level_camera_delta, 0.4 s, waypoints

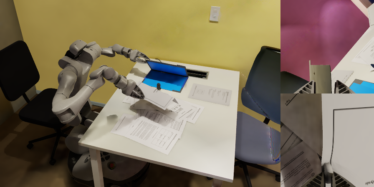R 11 1031 1471, 63 72 28, 51 -66 56, 8. L 56 1016 1956, 75 -1 -66, -46 71 -53, 25. Camera 1175, 0 56 83, 100 0 0

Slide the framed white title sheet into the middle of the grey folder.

R525462563507486502492 L500500500500500500501
